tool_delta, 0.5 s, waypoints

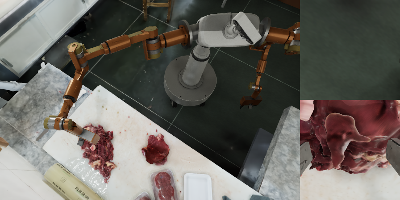R -330 1016 196, -1 100 0, -92 -1 38, 55. L 898 1660 604, 0 97 -24, -100 -1 -3, 84. Base. Head -47 40. Camera 1141, 0 93 38, 100 0 0

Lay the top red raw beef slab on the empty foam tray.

R461312506490519499499 L500500500500500500500 B500500500 E500500
